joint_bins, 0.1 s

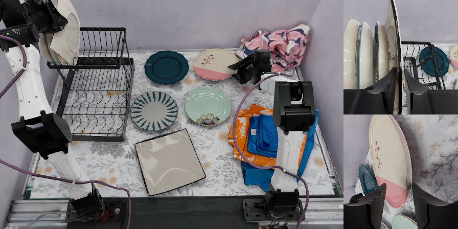R joints 0 130 87 7 -14 62, 586 -233 59, 78 23 -58, -43 -47 -77, 40. L joints 17 113 133 -43 28 -3, 522 388 399, 93 -19 -33, -12 -97 23, 12. Camera -185 18 964, 52 2 -86, 0 -100 -2

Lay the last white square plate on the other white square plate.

126 122 125 121 127 125 111 128 127 129 127 128 128 1
